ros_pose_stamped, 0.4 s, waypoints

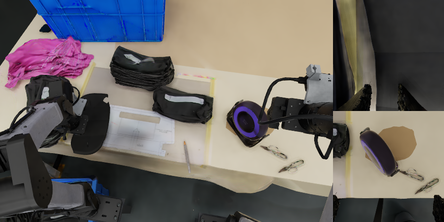R 275 -280 298, 44 -1 -90, -2 -100 0, 94. L 247 362 28, 11 23 -97, 8 -97 -22, 28. Camera 23 -20 752, 43 7 -90, 16 -99 0
right_pose: {position: {x: 0.2747, y: -0.2800, z: 0.2978}, orientation: {x: 0.975, y: -0.009, z: 0.224, w: 0.003}}
right_gripper: {position: 0.0940}
left_pose: {position: {x: 0.2474, y: 0.3617, z: 0.0276}, orientation: {x: -0.991, y: -0.032, z: -0.059, w: 0.113}}
left_gripper: {position: 0.0280}

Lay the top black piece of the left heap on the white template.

right_pose: {position: {x: 0.2746, y: -0.2800, z: 0.2979}, orientation: {x: 0.975, y: -0.009, z: 0.224, w: 0.003}}
left_pose: {position: {x: 0.2486, y: 0.3623, z: 0.0253}, orientation: {x: -0.991, y: -0.033, z: -0.060, w: 0.114}}
left_gripper: {position: 0.0276}
